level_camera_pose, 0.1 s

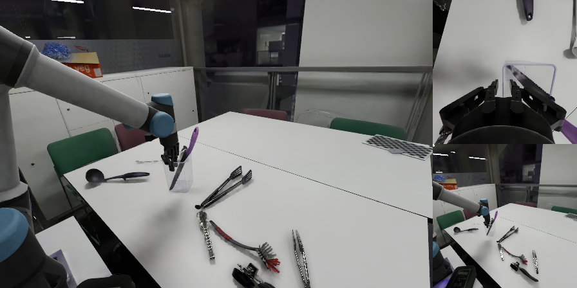R -213 438 769, 0 100 0, 22 0 98, 29. Camera 587, -3 41 91, 100 6 0
R447610442500600500522500598029

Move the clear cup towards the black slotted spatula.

R447605442500600500522500598029
